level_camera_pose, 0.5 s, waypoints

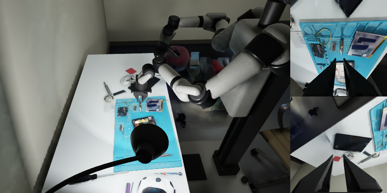R 85 620 1012, -17 98 4, -45 -4 -89, 27. L -27 694 739, -7 100 0, 99 7 10, 20. Camera 762, 0 67 74, 100 0 0
R521655503483598504455496411027 L493673435493600500599507510020

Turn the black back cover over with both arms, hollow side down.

R516677511500600501439501421028
